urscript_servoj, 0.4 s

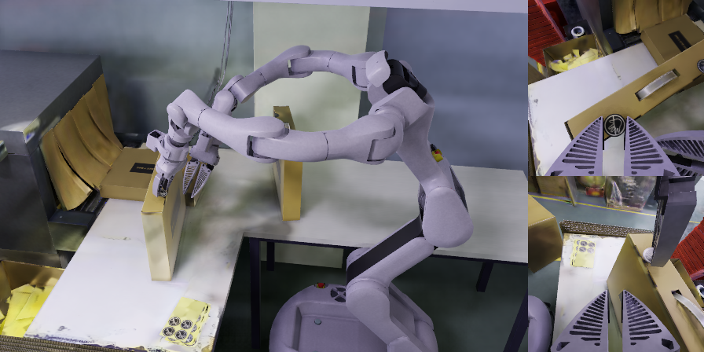R joints 31 -44 -90 -99 46 -37 29, 614 27 294, 31 56 -77, 95 -18 25, 22. L joints -45 27 91 -61 -116 68 25, 692 88 341, 36 -17 -92, -43 -90 0, 36. Camera 168 1499 1398, 10 -82 -56, -99 -13 0
servoj([0.5440, -0.7654, -1.5719, -1.7218, 0.8055, -0.6461, 0.5025]) # right
rq_move(208) # right
servoj([-0.7825, 0.4744, 1.5910, -1.0639, -2.0229, 1.1795, 0.4349]) # left
rq_move(179) # left

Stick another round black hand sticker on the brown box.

servoj([0.6642, -0.7503, -1.5985, -1.4407, 0.5345, -0.2466, 0.8835]) # right
rq_move(176) # right
servoj([-0.8144, 0.4738, 1.6573, -1.0722, -2.0476, 1.1434, 0.4092]) # left
rq_move(182) # left
